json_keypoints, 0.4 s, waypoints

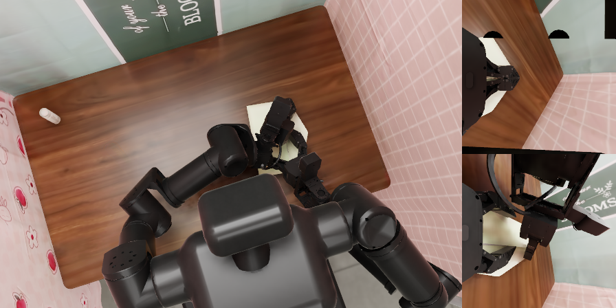R 275 -175 23, 89 21 -41, 13 -97 -22, 83. L 347 -251 20, 53 -49 -69, -68 -73 0, 0. Camera 71 20 1353, 14 -5 -99, -31 -95 0
{"right": {"points": [169.0, -200.4, 71.8, 268.8, -125.3, 33.7, 282.1, -225.1, 11.3]}, "left": {"points": [283.8, -192.1, 102.8, 340.5, -258.5, 19.9, 354.1, -243.8, 19.8]}}

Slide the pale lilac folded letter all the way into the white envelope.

{"right": {"points": [167.0, -209.1, 76.8, 266.6, -134.7, 38.9, 280.1, -230.8, 16.7]}, "left": {"points": [282.1, -193.6, 103.4, 337.9, -259.8, 19.8, 351.5, -245.2, 19.7]}}
